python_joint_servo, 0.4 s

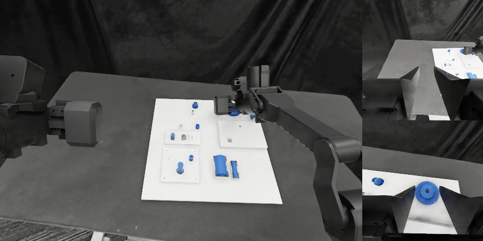R joints 10 143 117 -19 0 0, 637 -133 47, 70 12 -71, 18 -98 0, 51. L joints 0 69 73 -44 0 -1, 351 249 283, 77 0 -63, 1 -100 1, 30. Camera 143 35 547, 62 3 -78, 8 -100 2
right.servo_j([0.179, 2.499, 2.046, -0.332, 0.003, 0.002])
right.gripper.move(0.051)
left.servo_j([0.001, 1.200, 1.274, -0.759, 0.004, -0.013])
left.gripper.move(0.030)

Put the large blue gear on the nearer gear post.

right.servo_j([0.177, 2.515, 2.030, -0.304, 0.000, 0.002])
